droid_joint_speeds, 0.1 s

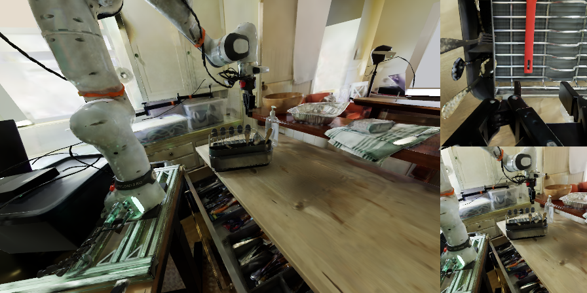R joints 13 0 12 -123 -1 124 28, 489 234 280, 0 0 -100, 4 100 0, 44. Camera 291 -451 451, 5 90 -43, 99 -11 -11

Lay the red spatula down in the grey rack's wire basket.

[0.00, 0.00, 0.00, 0.00, 0.00, 0.00, 0.00, 0.48]
